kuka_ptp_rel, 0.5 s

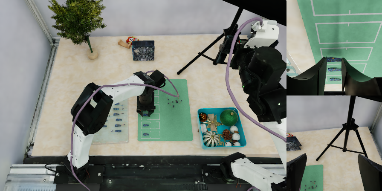R joints 21 56 78 -28 24 4, 315 -265 424, 99 -7 -11, -8 -100 -4, 86. L joints -44 120 88 -53 -5 -43, 271 28 27, 11 -1 -99, -2 -100 0, 27. Camera -155 16 959, 49 2 -87, 0 -100 -2

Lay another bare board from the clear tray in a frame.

L: PTP_REL {A1 0.08, A2 0.17, A3 -0.21, A4 0.41, A5 0.02, A6 0.09}
L: GRIP(20.3)
